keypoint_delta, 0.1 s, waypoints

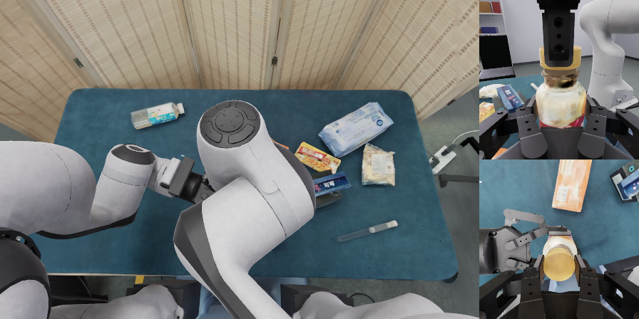R -22 578 155, -2 100 1, 95 2 -31, 36. L -22 653 153, 93 17 -33, -34 0 -94, 53. Camera 867, -2 92 39, 100 2 0

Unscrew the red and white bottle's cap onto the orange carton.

R499493499538501481470498511 L500500499514500539486500465
